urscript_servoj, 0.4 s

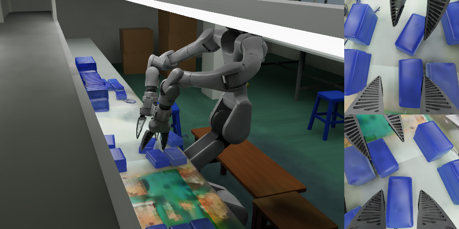R joints -39 -48 -56 -123 48 -79 14, 465 -50 67, 21 33 -92, 91 -41 6, 90. L joints 9 55 93 -121 -35 58 -33, 478 96 73, 17 -26 -95, -98 -8 -16, 101. Camera 941 1699 854, -31 -89 -34, -94 33 0
servoj([-0.6819, -0.8438, -0.9809, -2.1404, 0.8366, -1.3817, 0.2488]) # right
rq_move(63) # right
servoj([0.1546, 0.9640, 1.6223, -2.1195, -0.6026, 1.0120, -0.5691]) # left
rq_move(40) # left

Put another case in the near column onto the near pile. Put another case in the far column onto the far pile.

servoj([-0.6621, -0.8499, -1.0049, -2.1392, 0.9435, -1.3850, 0.1408]) # right
rq_move(64) # right
servoj([0.1720, 0.9783, 1.6157, -2.1453, -0.6141, 1.0204, -0.5447]) # left
rq_move(38) # left
